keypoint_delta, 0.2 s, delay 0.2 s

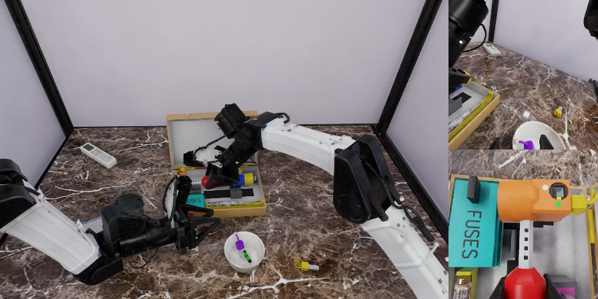R -47 604 578, -58 81 6, -8 -13 99, 30. L -33 539 407, 91 12 41, 42 -30 -86, 35. Camera 663, -1 65 76, 100 1 0

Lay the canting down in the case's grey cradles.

R504513500499499513502503489 L500500500498501504502499496
